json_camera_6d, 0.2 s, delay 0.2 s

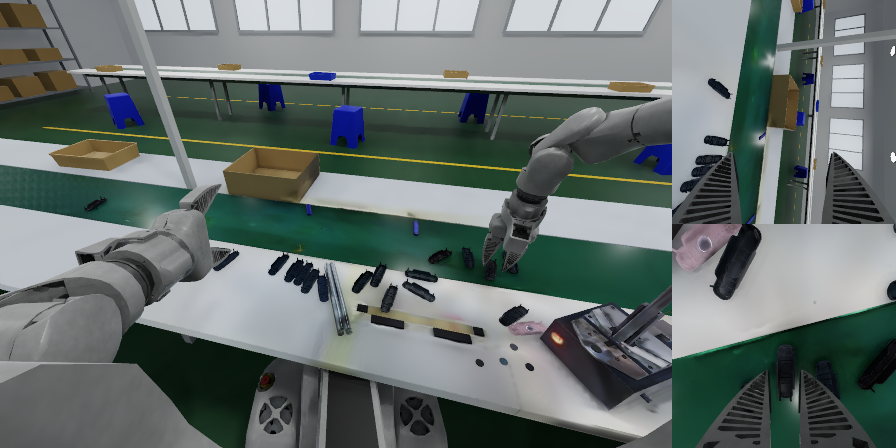R 449 110 765, 9 71 69, -88 -27 38, 38. L -222 -8 519, 0 -29 96, -3 -96 -29, 119. Base. Camera 577, 0 -81 -59
{"right": {"position": [0.449, 0.110, 0.765], "rotation": [-0.458, 0.648, -0.609, -0.885, -0.266, 0.383], "gripper": 0.038}, "left": {"position": [-0.222, -0.008, 0.519], "rotation": [-1.000, 0.027, 0.011, -0.029, -0.957, -0.287], "gripper": 0.119}, "base": [0.000, 0.000, 0.000]}

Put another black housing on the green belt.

{"right": {"position": [0.440, 0.134, 0.718], "rotation": [-0.641, 0.533, -0.553, -0.765, -0.377, 0.523], "gripper": 0.016}, "left": {"position": [-0.222, -0.008, 0.519], "rotation": [-1.000, 0.027, 0.011, -0.029, -0.958, -0.287], "gripper": 0.119}, "base": [0.000, 0.000, 0.000]}
